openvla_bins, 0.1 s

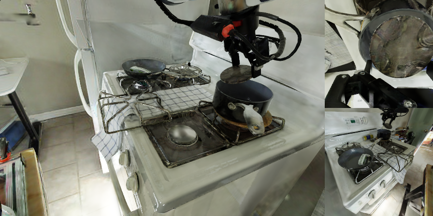R 235 -105 483, 35 74 57, -24 -52 82, 86. Camera 348, 4 -85 -53

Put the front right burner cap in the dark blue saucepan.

132 129 130 128 128 127 133
